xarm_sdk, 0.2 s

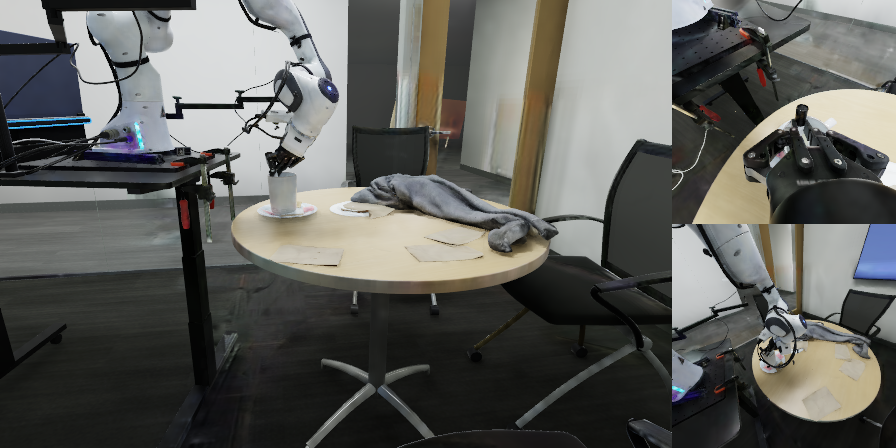R 377 19 131, -53 50 -69, 72 70 -5, 18. Camera 618 -1175 332, -4 95 -29, 100 4 0
arm.set_servo_cartesian([376.6, 19.5, 130.8, -176.0, -46.3, 131.2])
arm.set_gripper_position(175)

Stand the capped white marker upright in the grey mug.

arm.set_servo_cartesian([393.1, 22.3, 129.0, -179.8, -46.2, 133.5])
arm.set_gripper_position(31)
